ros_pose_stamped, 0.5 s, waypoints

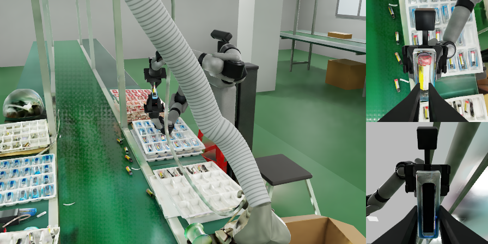R 370 30 377, 6 35 93, 99 -17 0, 24. L 373 48 424, -8 -52 -85, -99 16 0, 9. Camera 819 1706 864, -32 -88 -34, -94 34 0
right_pose: {position: {x: 0.3698, y: 0.0300, z: 0.3766}, orientation: {x: -0.138, y: -0.118, z: -0.752, w: 0.634}}
right_gripper: {position: 0.0239}
left_pose: {position: {x: 0.3727, y: 0.0483, z: 0.4240}, orientation: {x: 0.622, y: -0.734, z: 0.179, w: 0.208}}
left_gripper: {position: 0.0091}

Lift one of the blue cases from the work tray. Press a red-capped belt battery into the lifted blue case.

right_pose: {position: {x: 0.3696, y: 0.0302, z: 0.3765}, orientation: {x: -0.138, y: -0.118, z: -0.752, w: 0.634}}
right_gripper: {position: 0.0000}
left_pose: {position: {x: 0.3719, y: 0.0388, z: 0.4073}, orientation: {x: 0.623, y: -0.734, z: 0.176, w: 0.205}}
left_gripper: {position: 0.0000}
